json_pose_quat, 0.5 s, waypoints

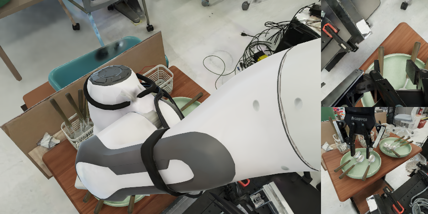R 443 199 158, -19 19 -96, 71 71 0, 46. Camera 236 252 822, 42 -35 -84, -64 -77 0
{"arm": {"position": [0.443, 0.199, 0.158], "rotation": [0.124, -0.378, -0.916, -0.053], "gripper": 0.046}}

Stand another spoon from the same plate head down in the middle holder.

{"arm": {"position": [0.431, 0.196, 0.116], "rotation": [0.097, -0.377, -0.920, -0.038]}}
